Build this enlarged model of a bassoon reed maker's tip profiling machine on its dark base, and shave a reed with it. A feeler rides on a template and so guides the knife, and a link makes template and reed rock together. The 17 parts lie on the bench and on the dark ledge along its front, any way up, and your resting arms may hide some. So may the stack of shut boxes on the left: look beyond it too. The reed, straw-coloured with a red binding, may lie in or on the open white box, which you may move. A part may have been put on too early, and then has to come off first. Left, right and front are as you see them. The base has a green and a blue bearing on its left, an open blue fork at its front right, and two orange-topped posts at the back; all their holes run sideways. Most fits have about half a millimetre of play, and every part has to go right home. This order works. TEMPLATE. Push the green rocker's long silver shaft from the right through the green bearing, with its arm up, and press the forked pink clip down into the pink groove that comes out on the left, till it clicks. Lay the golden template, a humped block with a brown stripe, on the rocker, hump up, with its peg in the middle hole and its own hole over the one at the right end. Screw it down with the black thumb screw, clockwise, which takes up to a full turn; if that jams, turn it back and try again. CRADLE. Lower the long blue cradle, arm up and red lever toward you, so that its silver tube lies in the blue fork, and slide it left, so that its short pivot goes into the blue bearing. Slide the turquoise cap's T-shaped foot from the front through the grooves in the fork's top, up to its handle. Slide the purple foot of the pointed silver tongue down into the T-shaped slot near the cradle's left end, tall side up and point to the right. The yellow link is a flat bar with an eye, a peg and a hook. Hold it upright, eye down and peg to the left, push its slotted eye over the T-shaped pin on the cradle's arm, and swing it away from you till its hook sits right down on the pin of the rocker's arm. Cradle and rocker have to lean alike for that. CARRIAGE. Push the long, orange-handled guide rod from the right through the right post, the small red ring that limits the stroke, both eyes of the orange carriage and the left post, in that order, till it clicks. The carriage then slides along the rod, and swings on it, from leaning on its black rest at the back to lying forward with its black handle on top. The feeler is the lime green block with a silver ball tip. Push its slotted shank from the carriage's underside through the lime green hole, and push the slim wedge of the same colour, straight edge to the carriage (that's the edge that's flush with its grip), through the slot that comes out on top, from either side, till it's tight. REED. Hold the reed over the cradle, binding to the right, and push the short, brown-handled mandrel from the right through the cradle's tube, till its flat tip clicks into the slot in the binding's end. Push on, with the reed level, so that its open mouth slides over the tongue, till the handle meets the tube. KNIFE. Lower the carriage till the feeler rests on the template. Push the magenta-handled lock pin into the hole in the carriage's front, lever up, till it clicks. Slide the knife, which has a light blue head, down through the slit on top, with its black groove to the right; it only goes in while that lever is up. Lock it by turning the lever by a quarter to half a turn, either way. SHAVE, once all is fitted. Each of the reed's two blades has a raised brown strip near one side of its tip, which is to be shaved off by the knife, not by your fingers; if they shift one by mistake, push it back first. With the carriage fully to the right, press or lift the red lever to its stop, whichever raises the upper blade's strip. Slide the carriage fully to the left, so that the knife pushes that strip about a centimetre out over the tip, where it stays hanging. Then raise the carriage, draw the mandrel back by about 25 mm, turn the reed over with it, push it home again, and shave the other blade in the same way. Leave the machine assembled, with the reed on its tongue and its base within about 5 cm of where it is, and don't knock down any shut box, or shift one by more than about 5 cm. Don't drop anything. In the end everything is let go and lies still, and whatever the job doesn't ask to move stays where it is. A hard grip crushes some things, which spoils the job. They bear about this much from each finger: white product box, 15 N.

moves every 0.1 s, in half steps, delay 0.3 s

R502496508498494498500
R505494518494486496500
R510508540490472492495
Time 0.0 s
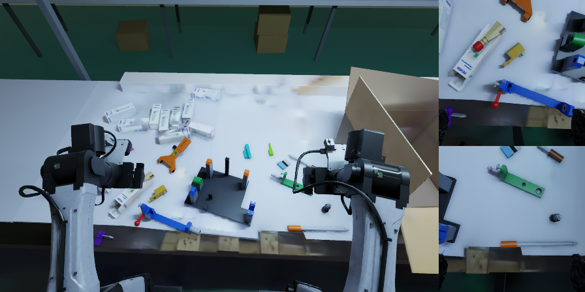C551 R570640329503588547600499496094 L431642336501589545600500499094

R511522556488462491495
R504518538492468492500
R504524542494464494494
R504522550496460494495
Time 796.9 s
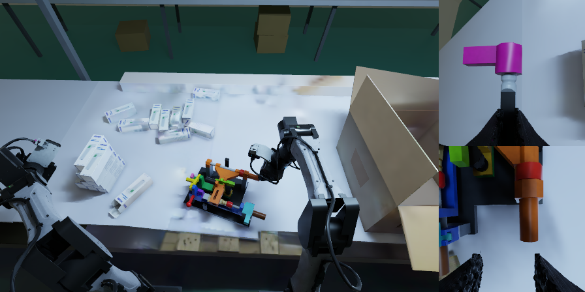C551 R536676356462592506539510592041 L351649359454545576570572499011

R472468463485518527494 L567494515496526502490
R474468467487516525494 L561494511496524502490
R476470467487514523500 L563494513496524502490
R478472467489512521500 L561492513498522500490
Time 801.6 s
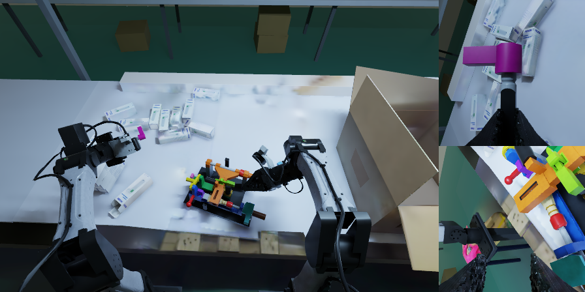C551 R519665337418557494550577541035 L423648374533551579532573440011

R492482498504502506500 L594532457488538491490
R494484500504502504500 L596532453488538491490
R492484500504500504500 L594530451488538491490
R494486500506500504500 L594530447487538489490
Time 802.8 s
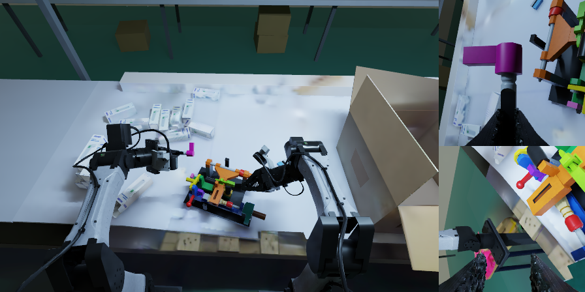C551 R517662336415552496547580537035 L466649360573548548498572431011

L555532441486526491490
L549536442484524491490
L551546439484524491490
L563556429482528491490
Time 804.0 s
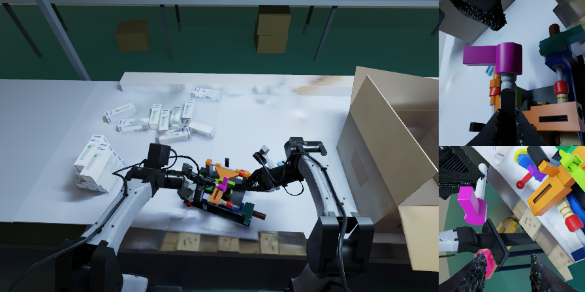C551 R517662336415552495547580537035 L492664339588545514477567429011

L507540482488500499490
L505540482488498501490
L505534484488498501490
L505536484488498501490
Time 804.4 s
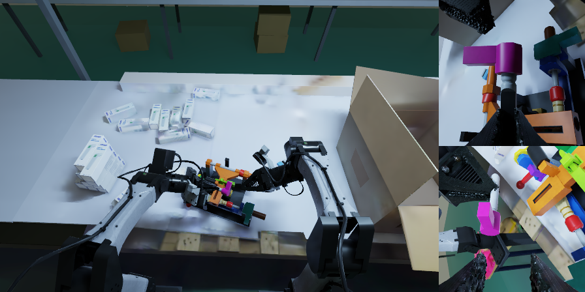C551 R517662336415552495547580537035 L494667338589544512477567430011

L503536484488498501490
L501536484488498503490
L499530486488498503490
L499526488490498502490
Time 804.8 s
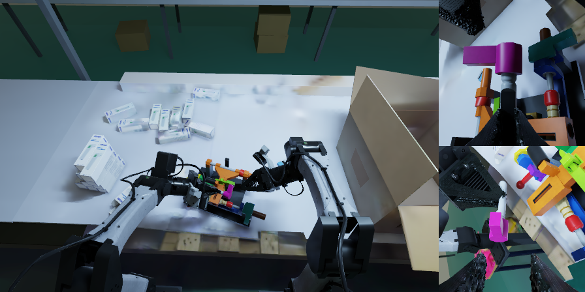C551 R517662336415552495547580537035 L496670337590543511477567429011

L498526490488496503490
L495526488488496503490
L495526488488496503490
L495526488488496503490
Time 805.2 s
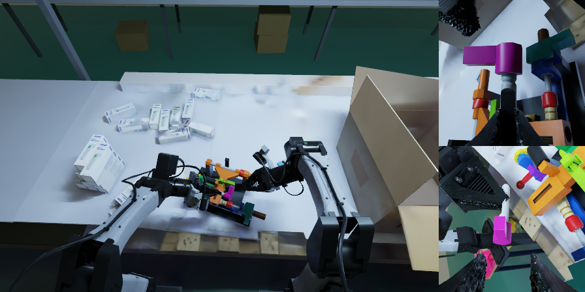C551 R517662336415552495547580537035 L496670336590543511477567429011

L496522492490498502490
L498512496494498502490
L498506498
L498506498
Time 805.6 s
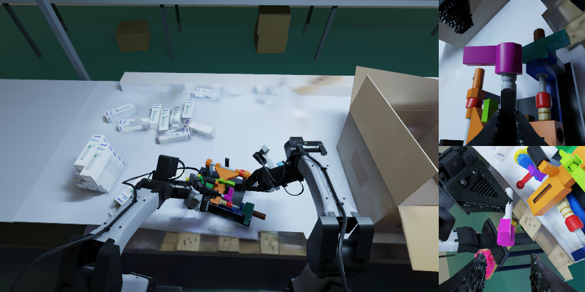C551 R517662336415552495547580537035 L496672335589544510477565427011

L500504498
hold
hold
R484508499500500500494
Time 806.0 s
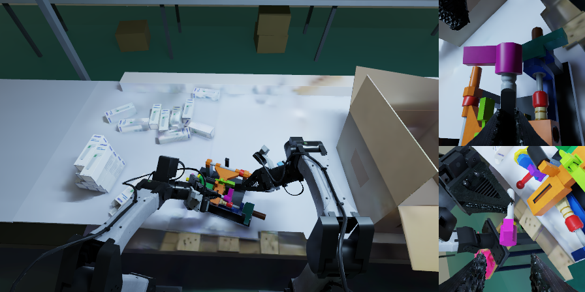C551 R517662336415552495547580537035 L496673335589544510477563426011

R470516497500500498494
R460524496
R462520498
R472510501506504500500
R478502505508504500500
R484498503510504500500
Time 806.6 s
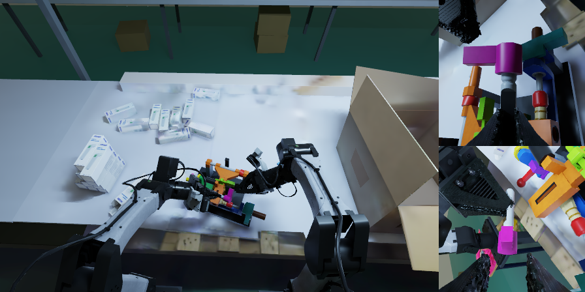C551 R512666335415553492547581535030 L496673335589544510477563426011

R486498503510504500500
R488498499508504500500
R486496501508502500500
R486498499508502500500
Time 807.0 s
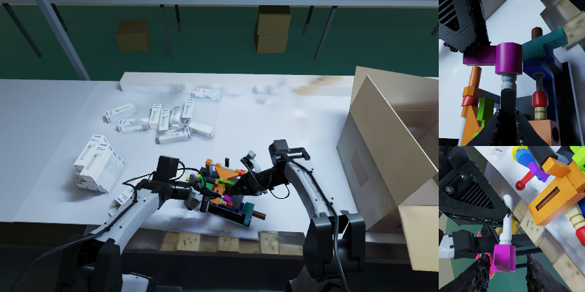C551 R508669335416553492548581534030 L496673335589544510477563426011

R490496498508502500500
R496496498508502500500
R502490500510502500500
R502488500510502500500
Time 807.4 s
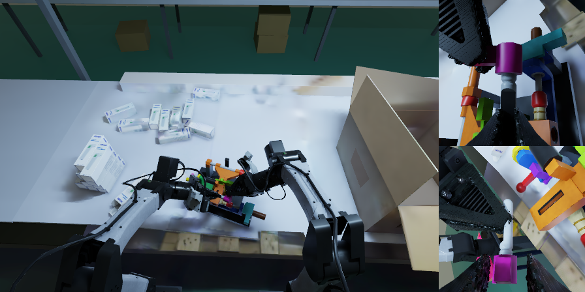C551 R506670335415553493548581534030 L496673335589544510477563426011

R504488498508502500500
R504490496508502500500
R504492496508500500500
R502496500
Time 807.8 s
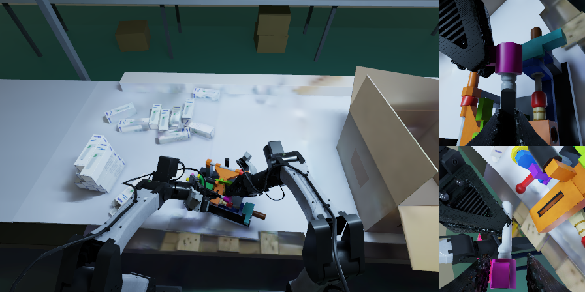C551 R505670335415553493548581534030 L496673335589545510477563426011

hold
R502504502
R502504502
hold
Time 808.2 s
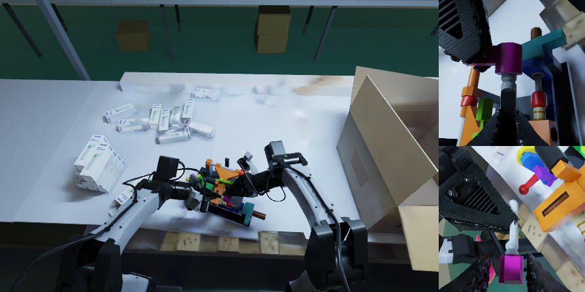C551 R505668334415553495548580536030 L496673335589545510477563426011

hold
R502502500498500498479
R502502500498500498479
R500502500498500500490
hold
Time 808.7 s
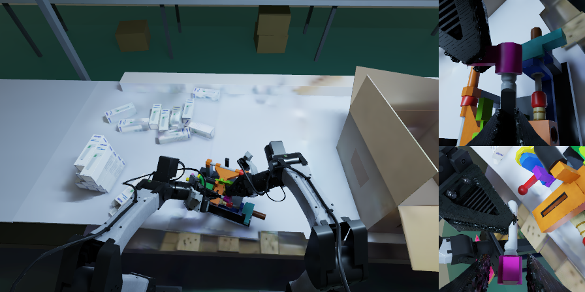C551 R505669335415553495548580536025 L496673335589545510477563426011

hold
hold
R498498500500500502490
R498498500500500502490
R498498500500500502491
